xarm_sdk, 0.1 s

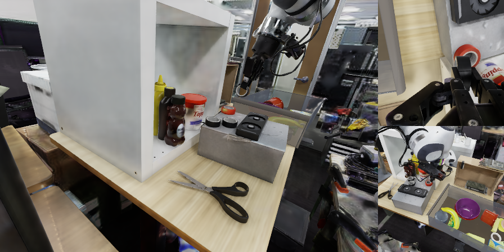R 488 -84 199, 20 25 -95, 10 96 27, 18. Camera 310 588 313, 46 -79 -40, -84 -54 10
arm.set_servo_cartesian([487.5, -83.6, 199.5, 164.1, 9.5, 171.4])
arm.set_gripper_position(171)

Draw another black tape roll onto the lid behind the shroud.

arm.set_servo_cartesian([494.5, -37.5, 200.3, 156.2, 8.0, 170.7])
arm.set_gripper_position(1)
